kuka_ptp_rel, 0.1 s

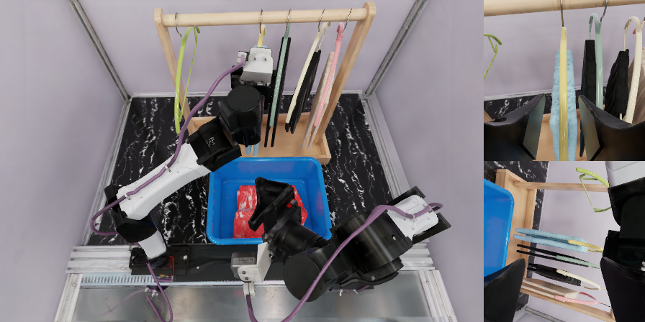R joints 115 85 120 -79 59 -43, 32 -15 458, 61 70 -35, 33 18 93, 85. L joints -62 97 116 -14 -55 6, 326 -8 507, 99 -12 7, -12 -99 -2, 41. Camera -165 22 957, 50 0 -87, -1 -100 -1

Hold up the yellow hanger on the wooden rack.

R: GRIP(85.7)
L: PTP_REL {A1 1.19, A2 0.93, A3 -0.48, A4 1.29, A5 1.06, A6 -0.15}
